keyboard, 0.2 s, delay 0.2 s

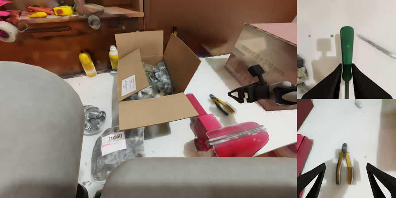R 419 391 425, -26 64 72, 94 -1 35, 81. L -635 448 332, -21 77 60, 98 18 11, 21. Base. Camera 517, 0 72 70, 100 0 0

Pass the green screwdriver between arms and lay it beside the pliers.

R> a24 r16 s20 k3 q4 j1 x20 L> d23 r14 k4 e5 l1 x21
